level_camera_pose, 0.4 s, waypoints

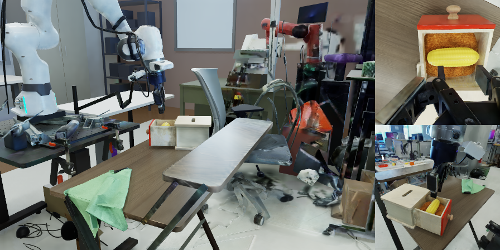R -111 265 1234, 12 99 -1, 6 0 100, 45. Camera 418, 0 26 97, 100 0 0
R472566558512599499506500600045

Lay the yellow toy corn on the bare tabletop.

R474568558512599500506500600045
